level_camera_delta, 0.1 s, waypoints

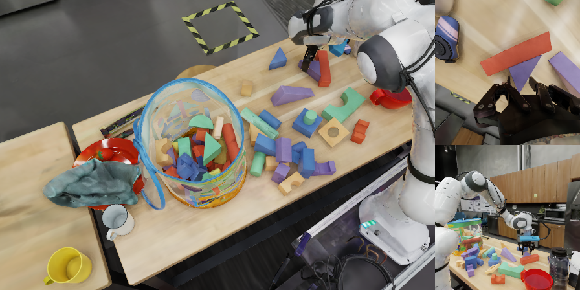R 347 1001 853, 0 100 -1, -44 -1 -90, 54. Camera 1030, 0 89 45, 100 0 0

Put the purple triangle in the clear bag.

R502508503500499500447
